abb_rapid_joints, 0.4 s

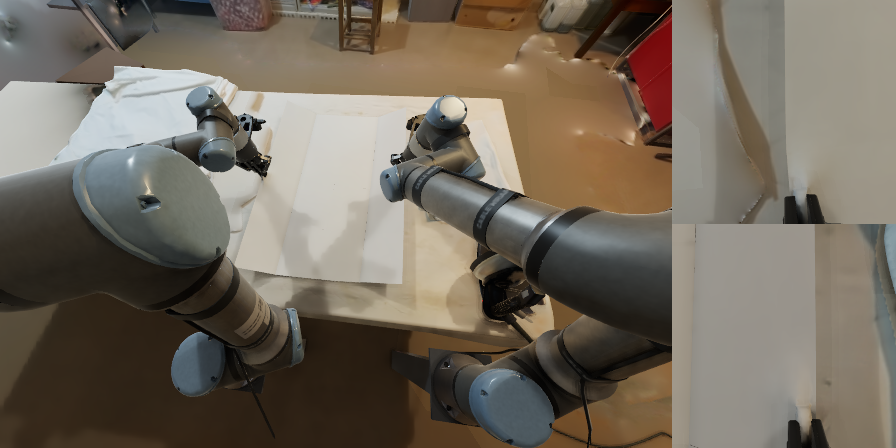R joints -62 -110 -108 -38 90 30, 606 -135 81, 21 11 -97, -4 -99 -12, 9. L joints -68 -105 -111 -52 82 23, 561 345 82, 8 -12 -99, -2 -99 12, 9. Camera 78 3 769, 41 9 -91, 11 -99 -5
T_ROB_R: MoveAbsJ [-62.1,-110.3,-108.4,-37.8,89.7,30.0], vmax, fine, tool0;
T_ROB_R: g_MoveTo 9.0;
T_ROB_L: MoveAbsJ [-67.6,-105.3,-110.8,-52.4,81.9,23.0], vmax, fine, tool0;
T_ROB_L: g_MoveTo 8.9;

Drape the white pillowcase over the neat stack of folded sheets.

T_ROB_R: MoveAbsJ [-62.2,-110.1,-108.3,-37.9,89.8,30.0], vmax, fine, tool0;
T_ROB_R: g_MoveTo 0.0;
T_ROB_L: MoveAbsJ [-67.6,-105.1,-110.7,-52.4,81.8,23.1], vmax, fine, tool0;
T_ROB_L: g_MoveTo 0.3;
